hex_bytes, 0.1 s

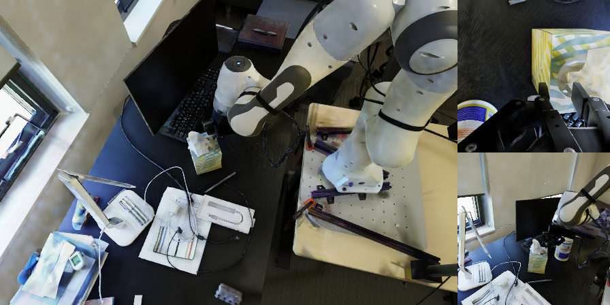R -39 838 491, -19 98 -6, -93 -19 -30, 31. Camera 1015, 0 89 45, 100 0 0

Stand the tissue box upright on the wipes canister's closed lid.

805801837800800800A50
